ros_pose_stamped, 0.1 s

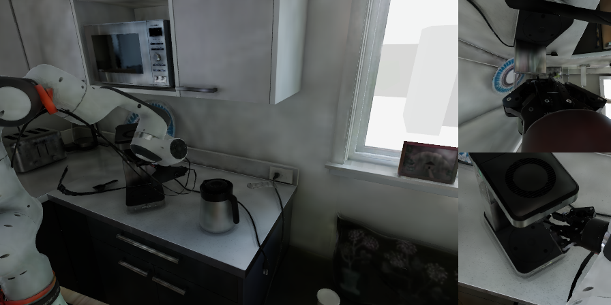R 548 18 230, 43 79 -43, -88 47 0, 28. Camera -311 -723 696, 86 35 -37, 37 -93 -2
pose: {position: {x: 0.5480, y: 0.0183, z: 0.2296}, orientation: {x: -0.434, y: 0.728, z: 0.274, w: 0.456}}
gripper: {position: 0.0284}

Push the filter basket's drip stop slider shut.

pose: {position: {x: 0.5467, y: 0.0176, z: 0.2298}, orientation: {x: -0.433, y: 0.728, z: 0.273, w: 0.455}}
gripper: {position: 0.0253}
